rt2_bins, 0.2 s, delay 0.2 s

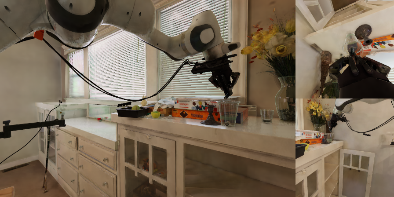R 875 -165 151, 49 -8 -87, 13 99 -2, 13. Camera 199 -448 152, 62 79 -4, 79 -62 -1

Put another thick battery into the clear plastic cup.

0 129 127 120 128 128 128 255
